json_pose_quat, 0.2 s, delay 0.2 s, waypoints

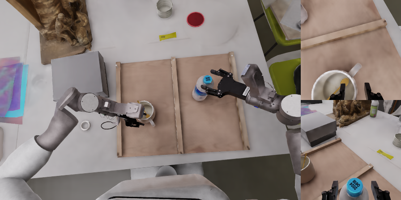R 379 -206 207, 59 72 -38, 77 -64 -1, 61. L 287 61 91, -19 -59 -79, -95 31 0, 35. Camera 157 -32 851, 26 7 -96, -10 -99 -9
{"right": {"position": [0.379, -0.206, 0.207], "rotation": [0.241, -0.751, -0.351, -0.504], "gripper": 0.061}, "left": {"position": [0.287, 0.061, 0.091], "rotation": [0.265, 0.553, -0.766, 0.193], "gripper": 0.035}}

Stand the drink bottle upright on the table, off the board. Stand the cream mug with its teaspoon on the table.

{"right": {"position": [0.385, -0.199, 0.204], "rotation": [0.237, -0.748, -0.352, -0.510], "gripper": 0.016}, "left": {"position": [0.286, 0.063, 0.079], "rotation": [0.265, 0.552, -0.767, 0.191], "gripper": 0.000}}
